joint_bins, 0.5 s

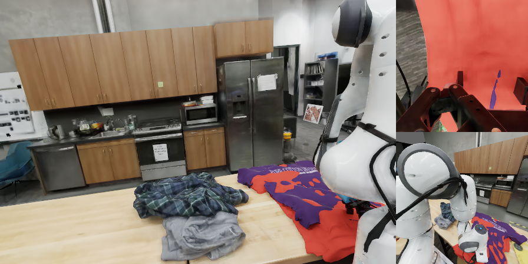R joints -41 8 -3 -170 7 180 58, 217 -227 26, 1 -1 -100, 94 -33 1, 60. Camera -212 431 581, 94 -23 -26, -27 -96 -11

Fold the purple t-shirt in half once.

125 128 131 127 129 130 126 48
